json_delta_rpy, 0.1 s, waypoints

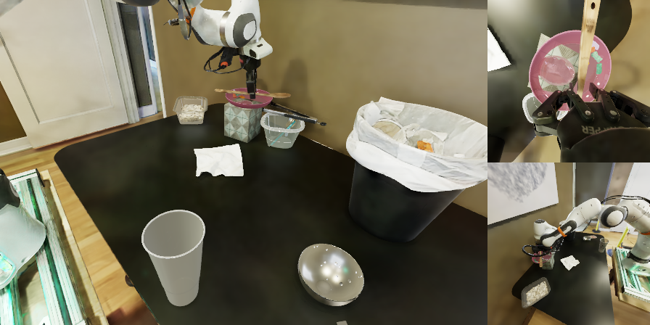R 810 236 163, 27 8 -96, 70 66 25, 44. Camera 127 -486 497, 56 62 -56, 76 -65 5

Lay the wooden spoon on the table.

{"arm": {"position": {"x": -0.8, "y": -0.3, "z": 0.2}, "rotation": {"roll": -0.1, "pitch": 0.0, "yaw": 0.4}, "grip": 0.04}}
